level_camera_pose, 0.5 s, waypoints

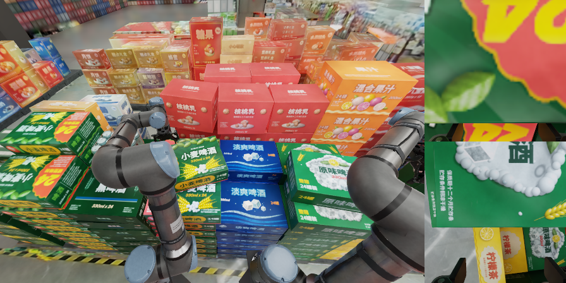R 838 667 430, -7 100 2, 21 0 98, 87. L -299 777 737, 4 99 -13, -97 0 -26, 87. Camera 1865, -2 71 71, 100 3 0
R709667357493600502521500598087 L425694434504599487403500474087

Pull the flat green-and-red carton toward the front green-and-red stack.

R709665357493600502521500598087 L426694435504599486403501475087
